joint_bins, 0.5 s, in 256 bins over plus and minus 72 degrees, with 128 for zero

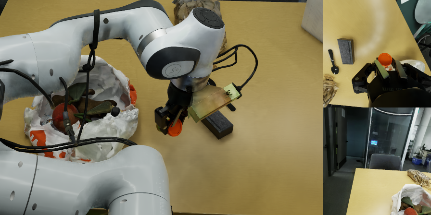R joints -82 -66 66 -155 65 94 -106, 339 -32 109, -1 20 -98, -72 67 14, 49. Camera -393 -77 967, 68 7 -73, 9 -100 0

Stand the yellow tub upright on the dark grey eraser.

85 115 158 197 90 112 164 25
